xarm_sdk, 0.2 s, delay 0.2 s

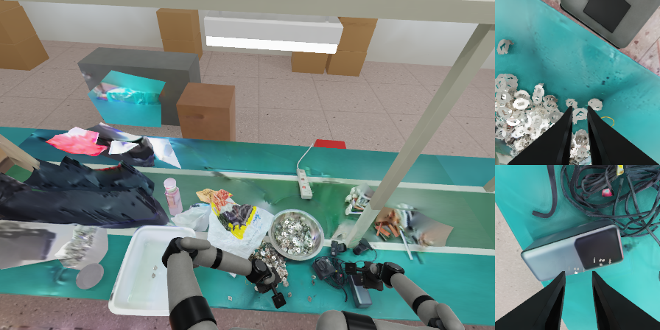R 340 -447 90, 1 -1 -100, 98 -20 1, 29. L 301 -29 56, 0 -1 -100, -52 86 -1, 16. Camera -82 54 1170, 70 3 -71, 7 -100 3
right.set_servo_cartesian([340.5, -446.8, 90.5, 179.3, 0.5, 78.3])
right.set_gripper_position(277)
left.set_servo_cartesian([300.7, -29.4, 56.4, -179.2, -0.2, -148.9])
left.set_gripper_position(150)

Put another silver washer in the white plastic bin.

right.set_servo_cartesian([335.0, -395.8, 138.5, 180.0, 0.5, 77.5])
right.set_gripper_position(284)
left.set_servo_cartesian([308.5, 27.6, 123.2, -179.8, -0.2, -147.7])
left.set_gripper_position(82)
